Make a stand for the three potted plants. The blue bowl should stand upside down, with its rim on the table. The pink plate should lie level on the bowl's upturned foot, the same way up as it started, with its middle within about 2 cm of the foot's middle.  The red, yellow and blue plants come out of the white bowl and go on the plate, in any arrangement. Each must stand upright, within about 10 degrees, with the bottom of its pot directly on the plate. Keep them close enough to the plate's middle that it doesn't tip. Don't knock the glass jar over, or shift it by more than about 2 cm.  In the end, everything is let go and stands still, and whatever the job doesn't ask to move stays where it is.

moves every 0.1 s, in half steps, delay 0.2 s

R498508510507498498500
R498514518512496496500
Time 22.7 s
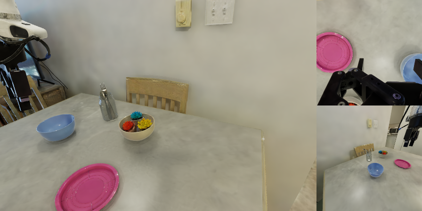C527 R403543345481598498422486562088e365431248

R495528537524490492492
R490538550535486492492
R485546558542484490488
R484552560545482487495
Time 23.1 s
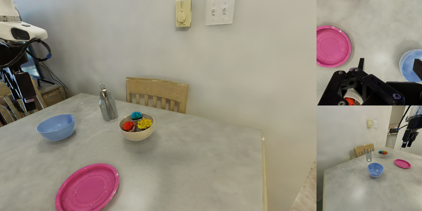C527 R403545348485599504421485559083e365431248

R486554561548482486490
R488554562548482486495
R492554561548482486488
R497548559543482486494
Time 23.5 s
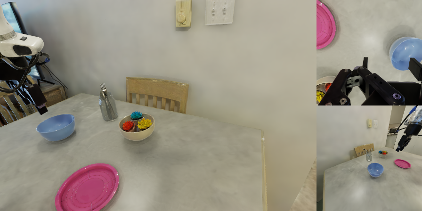C527 R401552359490596527415477548072e365431250

R504540542531486486495
R509534540526488486495
R509524540522490487494
R511520547526490488500
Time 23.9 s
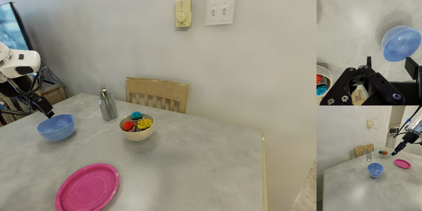C527 R399559366492588546411473536062e366432257

R512520549523490489500
R512526554526490488494
R512524554524490487494
R508530558530488488500
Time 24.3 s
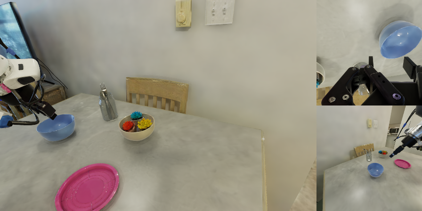C527 R398563370493583556408473529056e367433264

R510524555526490488500
R511530564533488487495
R512534573538486484495
R512528560531490486500
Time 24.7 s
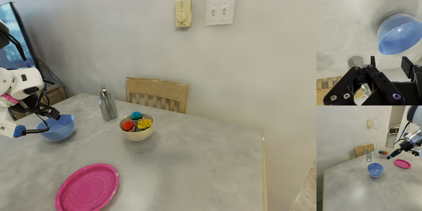C527 R397567375493575566406473521050e369436271

R516532555529492485494
R512528554529492485494
R508524552529492485500
R509520540521494489500
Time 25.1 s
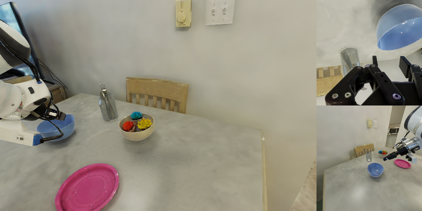C527 R397572382492564577404475511042e371439278

R508518535517494489500
R509512533516496491500
R509510533516496491500
R510510529514498490500
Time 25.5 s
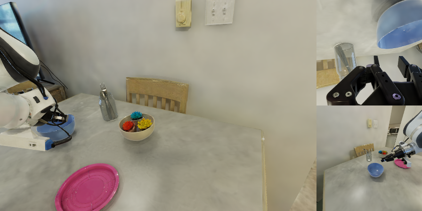C527 R396575387491556583403477505040e372441283

R510510525512498492500
R510510525512498492496
R510508525514498492500e489518530
R513506524512500492500e486516527
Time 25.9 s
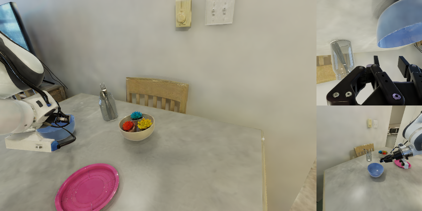C527 R396577390490551586402479501040e373443286

R511506517507500492500
R508504514505500493500
R508498514504502495500
R510496512504502495500
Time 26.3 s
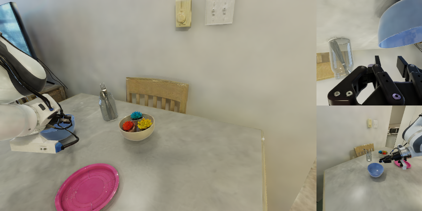C527 R396578391490548587402481499035e372445289

R511496510504502495500
R510498508
R504500506
R501502503
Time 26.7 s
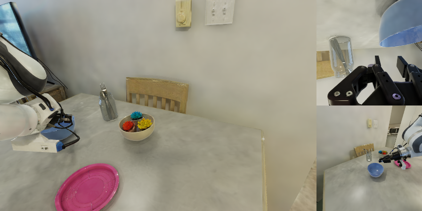C527 R397578392491547588402482499035e372445290

hold
hold
hold
hold
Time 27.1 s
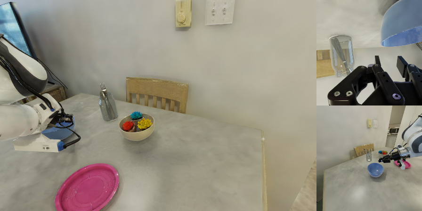C527 R397578393492546588401483500035e371446290

hold
R502508507
R504520512
R504528518499500502495
R503534520499500502495
R503528516
R502518511e490514520
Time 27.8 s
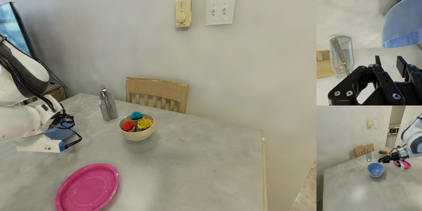C527 R398580394492546588401483499032e371447292

R500510506e490508511
R499502504
hold
hold
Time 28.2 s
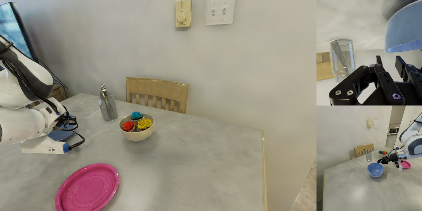C527 R398583396492546588401484499030e371449295

R500512511
R501524522
R498532527
R497538531
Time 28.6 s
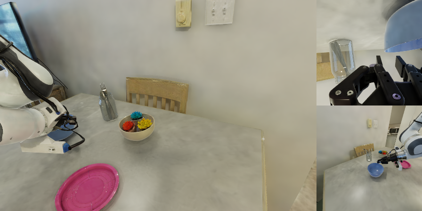C527 R398583396492546588401483499030e370450296

R497534525e482532536
R497526520e479526528
R497516514498500499470
R497508508498500499470
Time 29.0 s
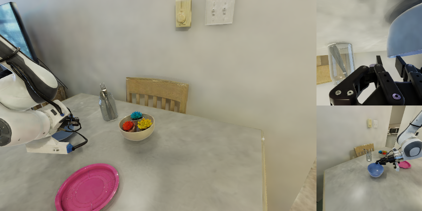C527 R398587400492546588402483500030e370453300

R500504504499500502473
R502502501499500502483
R504502500499500502493
Re485504505
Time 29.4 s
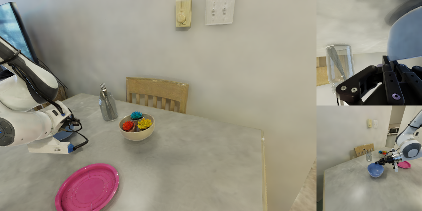C527 R397588401491546588401483499006e367455302

R500492500500502506500e485498499
R496482499500504513500
R494476498499508525497
R496474494499514536497
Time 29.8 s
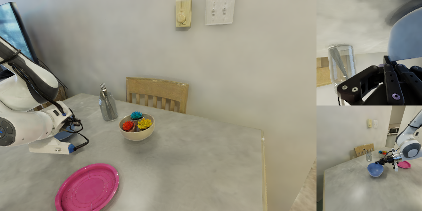C527 R398588401492546588402482501004e366455302

R495470490499516544497
R496466488499516549497
R495464483500516551497
R492464480500516553497
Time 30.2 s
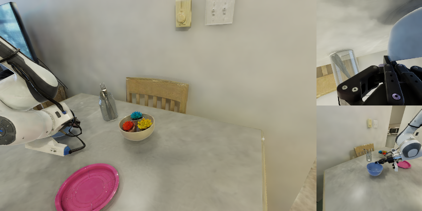C527 R398587401491546588407465509003e366455302

R490466475500516553497
R487466472500516553497
R486466469500516553497
R486466469499516555497
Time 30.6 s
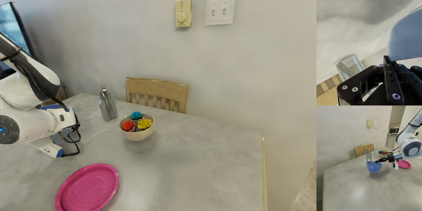C527 R399585401489544589420443518003e369454300

R485466467499516555497
R485468467499514555497
R485468465499514555497
R485468465497514554497
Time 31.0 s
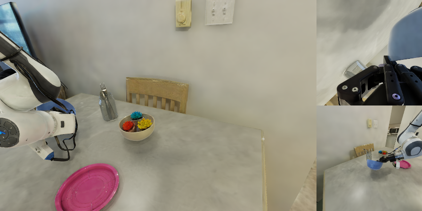C527 R399584399487543589439425527003e371453299

R485470465497514554497
R483470464497514554497
R483470464497514554497
R482472461497514554497
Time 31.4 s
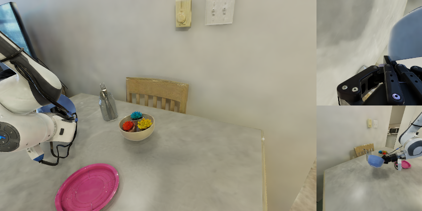C527 R399583396484541590464413533003e374452297

R482472461497514554497
R482472461496512556497
R484472462494512556497
R484472462494512556497
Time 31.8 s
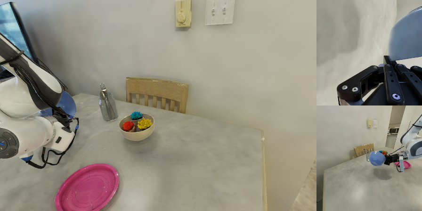C527 R398583392482539590491408538003e376451296

R484472462494512556497
R484472462494512556497
R482474461494512556497
R483474464494512556497
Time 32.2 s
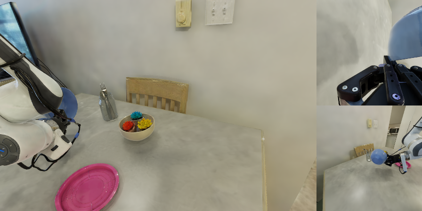C527 R398583389479537590519411541003e379450294

R482476463493512555497
R483476464493510555497
R483476466493510555497
R483476466493510555497
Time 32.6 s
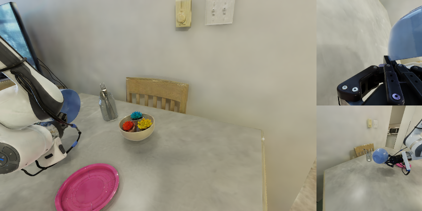C527 R398583385476535590545421543003e381450294

R483478466492510557497
R483480466492510557497
R484482468490510556497
R484486468490510556497
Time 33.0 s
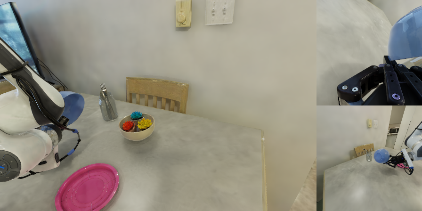C527 R397584382473533590566438542003e383450293

R485488471490510556497
R484490473490508556497
R484494475490508556497
R484496475490508556497
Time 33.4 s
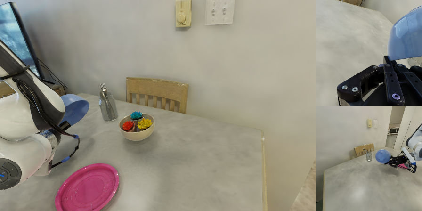C527 R397584378471532590583461540003e386451292

R485498477488508555497
R484500479487508557497
R485500482487508557497
R485500484487508557497
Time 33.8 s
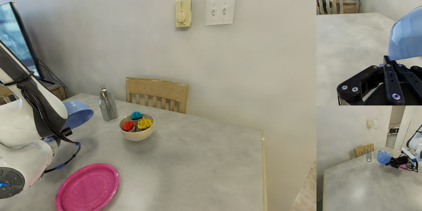C527 R397585376469530590592487537003e388452292

R486502486488506555497
R487504489488506555497
R490504492488504551497
R491504497490504545497
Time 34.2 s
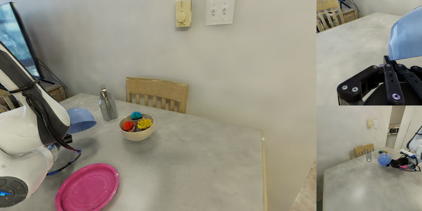C527 R396587374466528590594514531003e391454293

R492502499493502536497
R491500501496500528497e530512494
R491496501499498521497
R493492502501498513497
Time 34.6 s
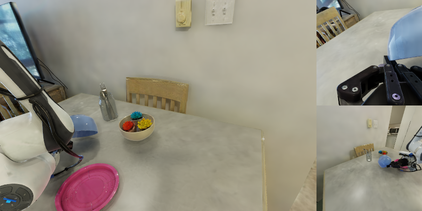C527 R396589373464527589590535526003e394456294

R495488502503498510497
R493488502502496507497
R491488501502496505497
R491488501502496505497
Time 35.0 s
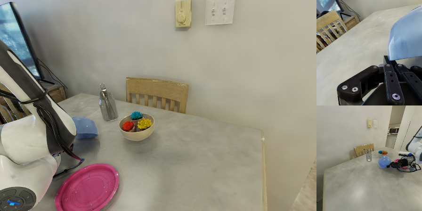C527 R396590373464526590589539525003e396457294

R494490500
R498492499
R500494500
R500494500
